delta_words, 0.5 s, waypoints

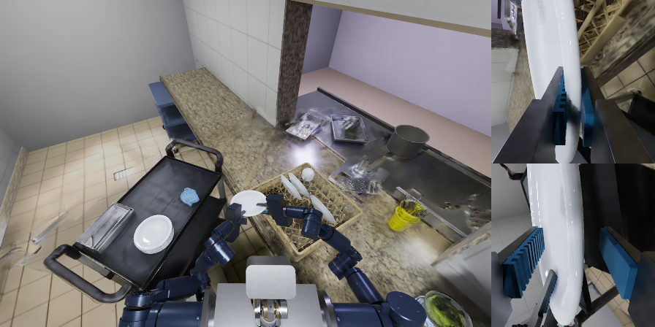R 51 936 589, -72 53 45, 36 83 -42, 41. L -37 937 561, 37 58 73, -11 81 -58, 7. Camera 1181, -2 71 70, 100 3 0

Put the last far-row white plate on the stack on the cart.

R right 16 up 14 near 10 tipaway 0 close 1 L left 10 up 13 near 17 tipaway 0 close 7
